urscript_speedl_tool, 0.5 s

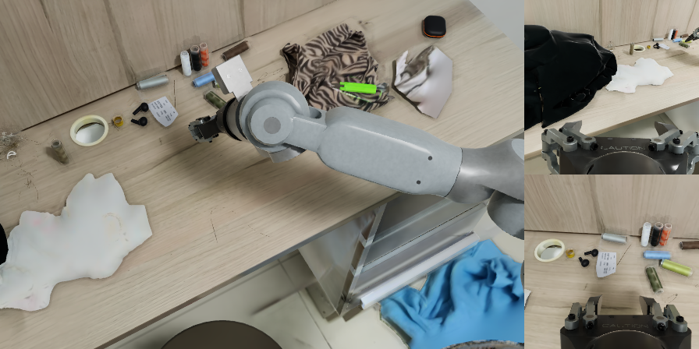R -100 896 630, -39 76 51, 82 4 57, 54. L -398 773 23, -6 59 81, 100 -2 9, 101. Camera 977, 0 87 50, 100 0 0

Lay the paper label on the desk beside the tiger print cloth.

speedl(in_tool([0.031, -0.042, 0.070, -0.04, -0.13, 0.04]), a=5) # right
rq_move(122) # right
speedl(in_tool([0.000, 0.000, 0.000, 0.00, 0.00, 0.00]), a=5) # left
rq_move(0) # left
